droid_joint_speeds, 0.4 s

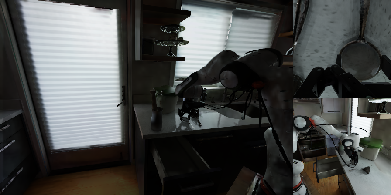R joints 35 25 -57 -115 27 128 -13, 570 -186 23, 2 -1 -100, 39 92 -1, 66. Camera 57 620 475, 76 -58 -29, -60 -80 3

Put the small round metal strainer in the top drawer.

[0.03, -0.09, -0.03, 0.02, -0.09, -0.05, 0.06, 0.70]
